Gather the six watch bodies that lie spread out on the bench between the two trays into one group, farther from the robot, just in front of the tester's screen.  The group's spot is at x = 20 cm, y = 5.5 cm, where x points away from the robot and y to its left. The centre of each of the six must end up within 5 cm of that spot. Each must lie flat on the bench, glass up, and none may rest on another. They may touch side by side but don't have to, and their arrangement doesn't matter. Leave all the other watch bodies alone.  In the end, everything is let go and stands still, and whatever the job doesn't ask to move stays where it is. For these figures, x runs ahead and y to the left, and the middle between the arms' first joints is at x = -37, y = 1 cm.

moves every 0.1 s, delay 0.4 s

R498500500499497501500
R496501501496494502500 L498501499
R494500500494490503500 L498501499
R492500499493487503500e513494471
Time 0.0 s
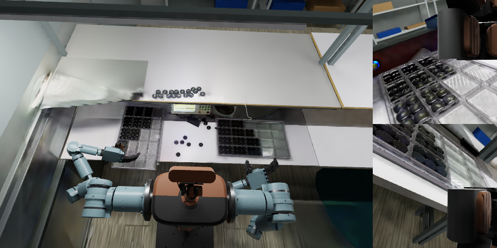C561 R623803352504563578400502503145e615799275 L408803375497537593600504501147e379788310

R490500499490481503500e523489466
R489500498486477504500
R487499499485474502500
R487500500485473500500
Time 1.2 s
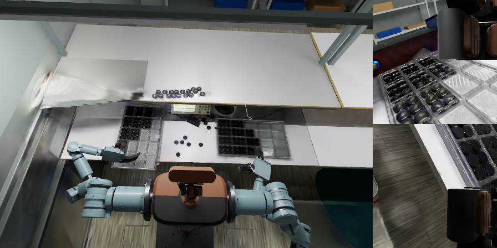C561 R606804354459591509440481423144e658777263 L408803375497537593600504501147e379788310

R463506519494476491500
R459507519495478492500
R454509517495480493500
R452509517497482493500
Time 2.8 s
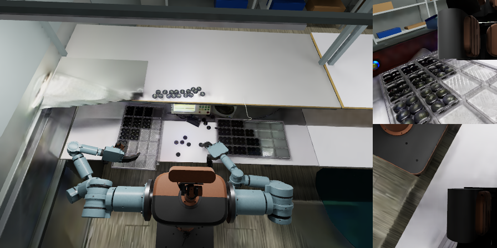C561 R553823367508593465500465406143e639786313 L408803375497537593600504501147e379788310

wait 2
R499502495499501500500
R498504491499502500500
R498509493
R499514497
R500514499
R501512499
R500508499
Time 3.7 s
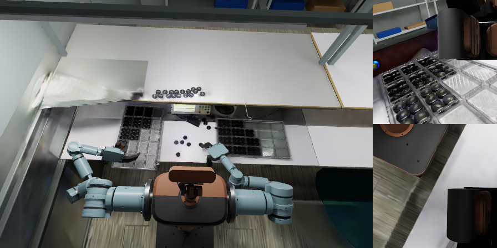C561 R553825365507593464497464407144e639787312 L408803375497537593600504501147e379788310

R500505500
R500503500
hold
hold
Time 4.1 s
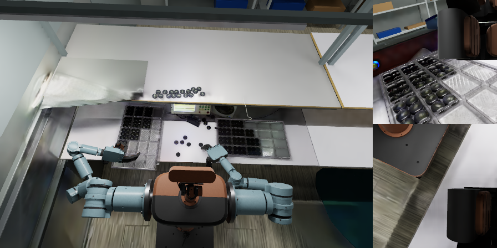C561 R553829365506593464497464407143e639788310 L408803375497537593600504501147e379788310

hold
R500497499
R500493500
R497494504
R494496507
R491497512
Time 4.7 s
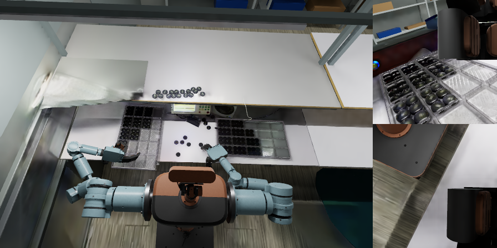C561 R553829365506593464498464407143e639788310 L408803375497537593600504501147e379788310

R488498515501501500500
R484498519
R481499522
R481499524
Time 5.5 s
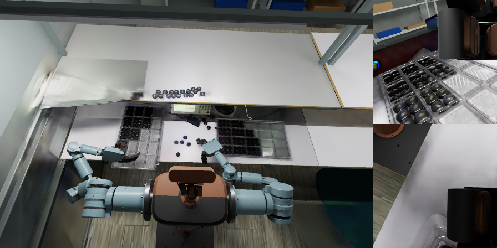C561 R544828377507593464497464407144e629787319 L408803375497537593600504501147e379788310

R481499524
R482499523
R482499523
R485501519
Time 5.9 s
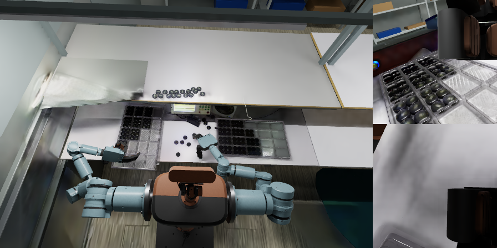C561 R536828387507593464496464407144e620784326 L408803375497537593600504501147e379788310

R487501516500501500500
R491500511
R494500507
R497500503
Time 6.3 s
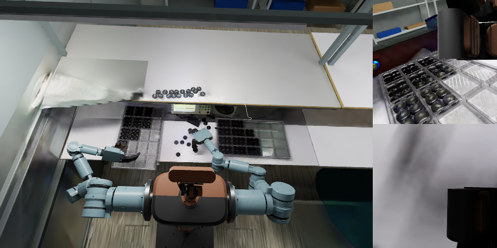C561 R529828397507593464496465407144e612781331 L408803375497537593600504501147e379788310

hold
hold
hold
R501496496
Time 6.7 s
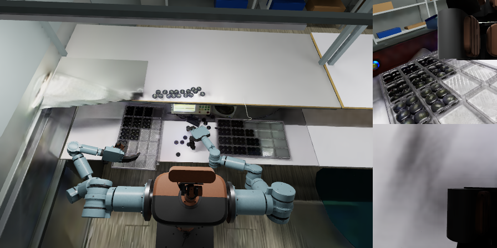C561 R527829400507593464496464407144e608779333 L408803375497537593600504501147e379788310

R502491492500499500500
R503489479500496500500
R503489467500494500500
R503495463499494501500
R502501463499493501500
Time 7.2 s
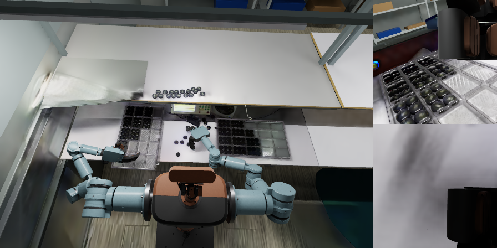C561 R526827398507593464497464407144e610779332 L408803375497537593600504501147e379788310

R502506475500495500500
R501509486
R500505494
R500502498
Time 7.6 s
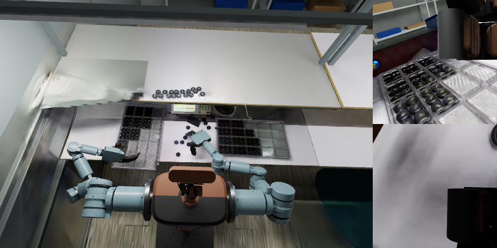C561 R527823384509593465506464407144e615782330 L408803375497537593600504501147e379788310

hold
hold
R500503500
R500507501
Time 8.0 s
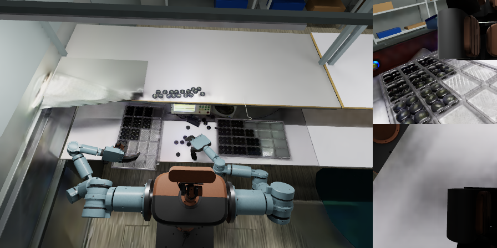C561 R527826380510593465508464407144e617784327 L408803375497537593600504501147e379788310

R497506504
R493503507
R484500509500506500500
R476498511500511500500
R470498513500511500500
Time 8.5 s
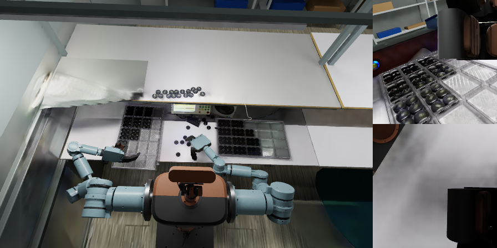C561 R528828381511593465507464407144e615784327 L408803375497537593600504501147e379788310

R467499517500513500500
R468499519500512500500
R470498521500510500500
R477499520501507500500
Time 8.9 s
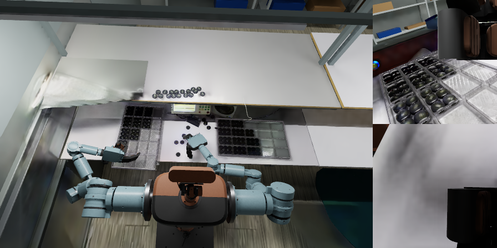C561 R518828386506593463495463407144e603782327 L408803375497537593600504501147e379788310

R483500517501505499500
R490501513500503499500
R493499508
R497499504
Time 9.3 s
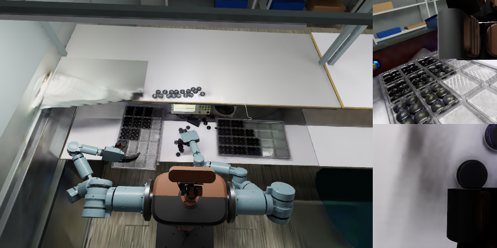C561 R506828395499593464480464409144e584776327 L408803375497537593600504501147e379788310

Re499495504
hold
hold
hold
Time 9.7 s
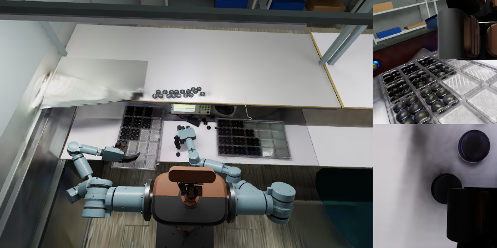C561 R504828399499593464477464409144e576772326 L408803375497537593600504501147e379788310

hold
R502497497
R503494493
R508492481
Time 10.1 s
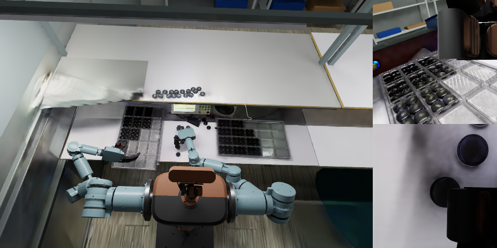C561 R503828399499593463478464409144e577772327 L408803375497537593600504501147e379788310

R515491472
R521494463
R523495456
R525498455e530521490
R526501455e528519487
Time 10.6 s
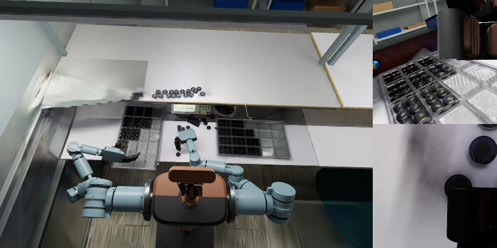C561 R507824392499593464478465409144e584776327 L408803375497537593600504501147e379788310

R524504461
R520507466
R513507478
R507507487
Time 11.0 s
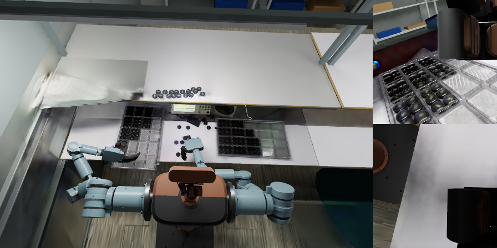C561 R518823373498593464478465409144e595784323 L408803375497537593600504501147e379788310

R503505494
R501502498
hold
hold
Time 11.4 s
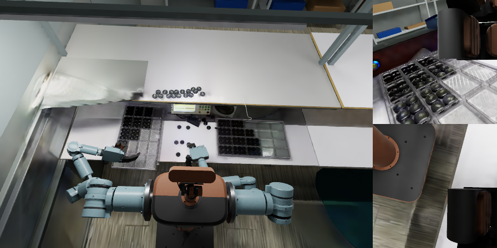C561 R523825363499593464478464409144e601789318 L408803375497537593600504501147e379788310

R500504500
R500508500
R499506504
R498503507
R494500511
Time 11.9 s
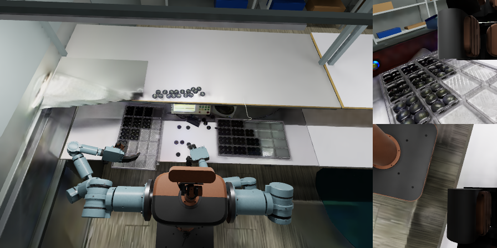C561 R524826363499593464478464409144e602789318 L408803375497537593600504501147e379788310

R491499514500501500500
R487499519500503500500
R485499523500504500500
R484499524500503500500
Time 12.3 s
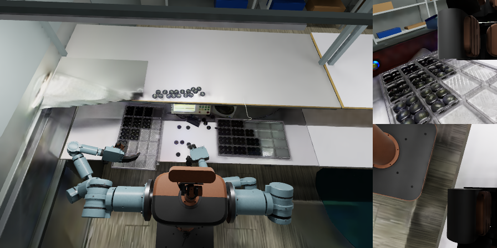C561 R523828365499593464478464409144e600789319 L408803375497537593600504501147e379788310

R486500524500503500500
R487499525501503500500
R486499525501503500500
R487500525
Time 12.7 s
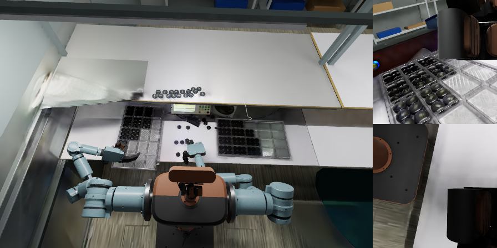C561 R517828375497593463473464411144e593785322 L408803375497537593600504501147e379788310

R489500526500502499500
R491500521
R493501517
R495500512
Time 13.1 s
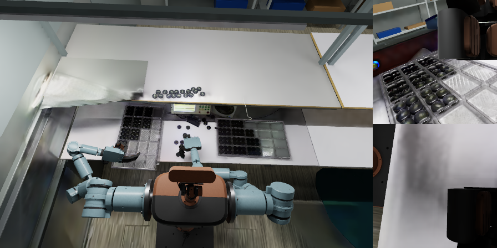C561 R511828386496593464470464411144e585779324 L408803375497537593600504501147e379788310

R497500508
R498500504
hold
hold
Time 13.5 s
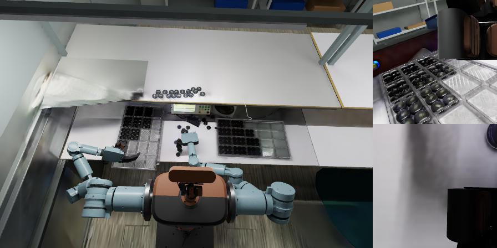C561 R508828393496593464468465412144e579775326 L408803375497537593600504501147e379788310

hold
R501496496
R501493493
R503492482500499500500
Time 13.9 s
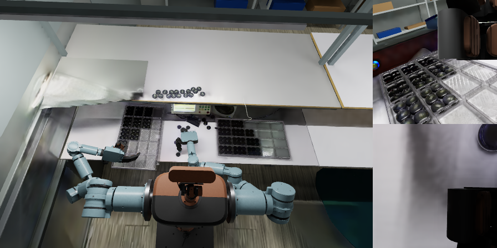C561 R508828394496593464468465412144e579774326 L408803375497537593600504501147e379788310

R505490472500497500500
R507493461499495501500
R510496455499494501500
R509502459500494500500
R507505465500495500500
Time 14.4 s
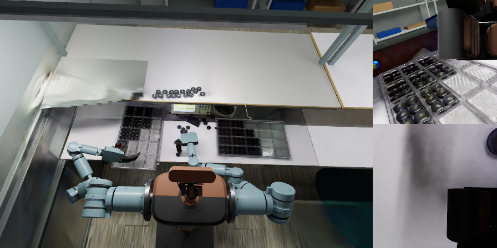C561 R508824387496593464471465411144e583777325 L408803375497537593600504501147e379788310

R505507478499497500500e510507497
R502507488e506503499
R502504496
hold
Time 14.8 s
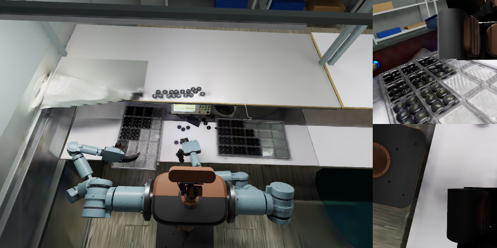C561 R511824370499593464479464409144e590783322 L408803375497537593600504501147e379788310

hold
hold
R500504500
R500508501
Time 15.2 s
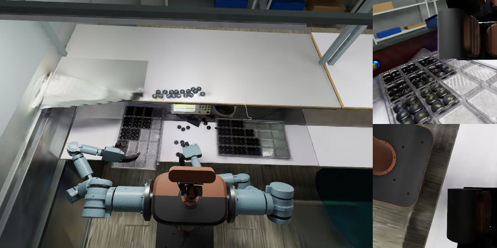C561 R512826367500593463480464409144e592785321 L408803375497537593600504501147e379788310

R498506505
R497502509
R493500514501501500500
R489498518501502500500
R487498522500503500500
R485499526500504500500
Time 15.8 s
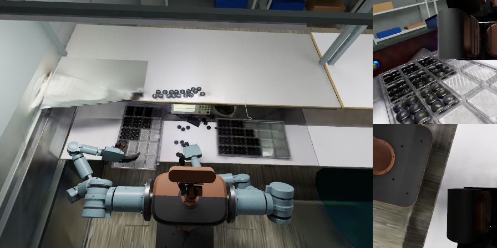C561 R512828368500593463479464409144e591784321 L408803375497537593600504501147e379788310

R485499527
R485499527500502500500
R488500523
R491500520501502499500
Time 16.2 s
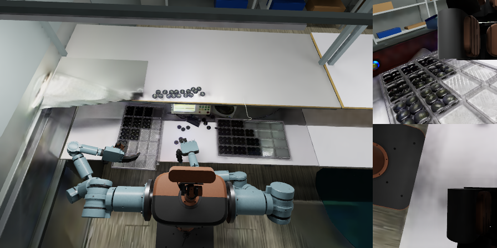C561 R507828378498593464475464410144e584780323 L408803375497537593600504501147e379788310

R494500514
R497500510
R498500504e498494504
Re501496505
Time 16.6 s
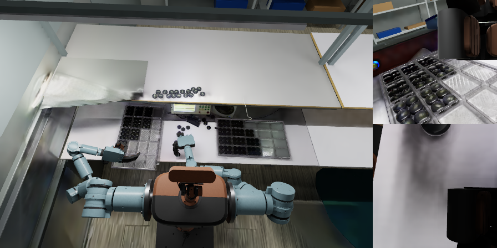C561 R502829388497593464472465411144e576774324 L408803375497537593600504501147e379788310

hold
hold
hold
hold
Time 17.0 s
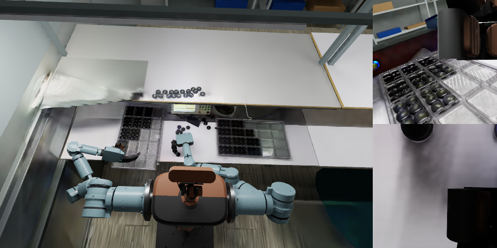C561 R500828390497593464473465410144e573771324 L408803375497537593600504501147e379788310

R504497498 L503500501497498501500
R508493495 L506501501495495502500
R520491491499498501500 L513501500490490504500e501503493
R533490489499496501500 L519501499485485505500e503504494
R546492488500496501500 L529502495482479506500
R555493486500496500500 L537503493479472506500
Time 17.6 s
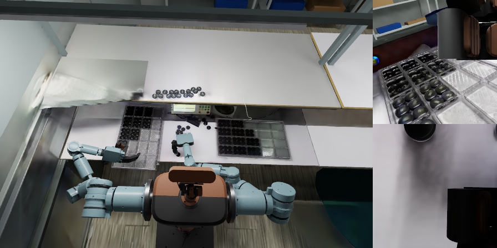C561 R502827389497593464473464411144e579773326 L409804375494542591600506504147e380788309

R557495487499496500500 L542503490479469504500
R558495487500496501500 L547502490481468503500
R559496487500496500500 L552503488482466499500
R559497487499495500500 L554504487483465498500
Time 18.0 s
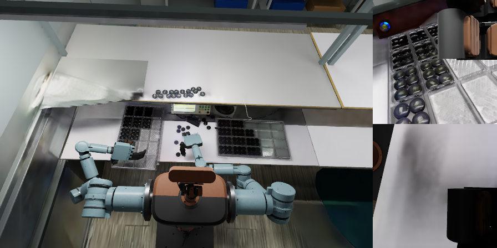C561 R520822383499593464479465409144e599779330 L420805372461565565592521534147e387792309

R552498491500496500500 L558506485484464496500
R545499492500497500500 L561506484486463494500
R531500494 L565507483488463491500
R521501498 L568509483489462488500
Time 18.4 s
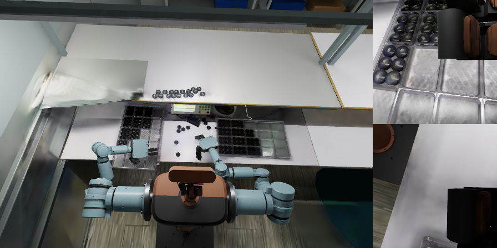C561 R544820377501593463486464408144e624782327 L442808366438578511562539568146e407797307

R509500498 L567513479494463486500
R502500499 L565517476498464486500
L543521473505475487500
L525524467510486490500
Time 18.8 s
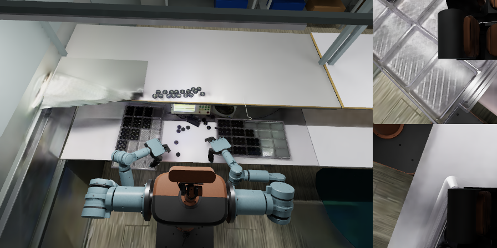C561 R558820374502593463488464408144e640781322 L469811360458582462520549584146e434797292

L505522472508495495500e479481441
L495515480506502499500e478489464
L495508490
L498503497
